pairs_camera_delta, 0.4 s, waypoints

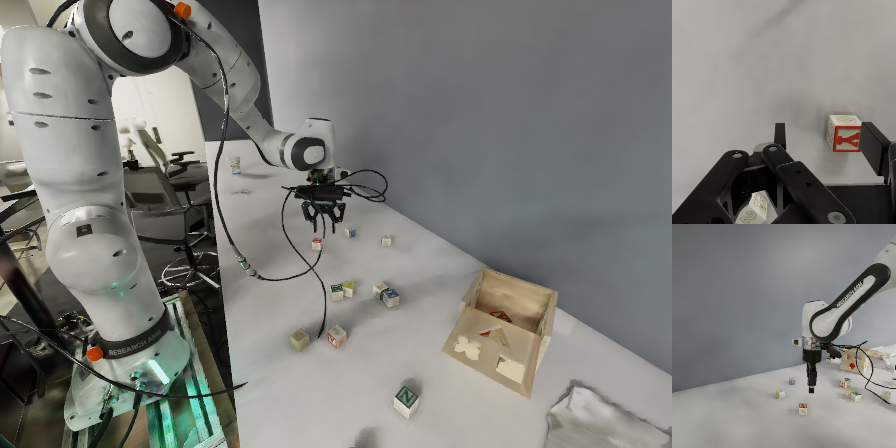R -37 19 904, 2 89 46, -99 -5 15, 57. Camera 513, -4 -89 -45

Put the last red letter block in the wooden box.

position x=-33 y=-2 z=+44 rotation rx=-0.6 ry=+1.1 rz=-0.5 grip=+1
